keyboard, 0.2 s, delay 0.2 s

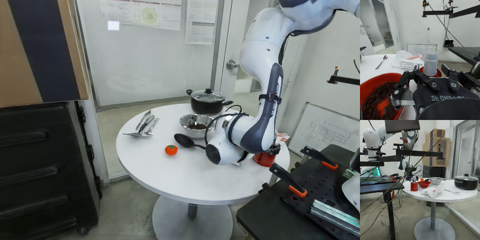R 394 403 625, 84 17 52, 53 0 -85, 69. Camera 506, 1 45 89, 100 -3 0

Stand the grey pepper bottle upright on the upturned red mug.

> a20 r9 s12
